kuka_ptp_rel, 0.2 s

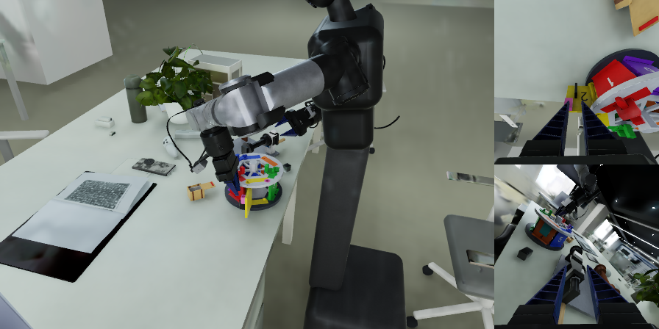R joints 16 -25 -6 -74 -127 83 103, 221 -186 116, 47 88 0, 66 -36 65, 41. L joints -65 68 -78 -101 92 75 36, 265 250 102, -26 -2 -97, 12 -99 -1, 26. Camera -52 1177 834, 25 -80 -54, -96 -29 0

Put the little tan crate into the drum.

R: GRIP(42.3)
L: PTP_REL {A1 -4.16, A2 -1.09, A3 2.01, A4 1.84, A5 0.78, A6 2.24, A7 -8.35}
L: GRIP(57.8)
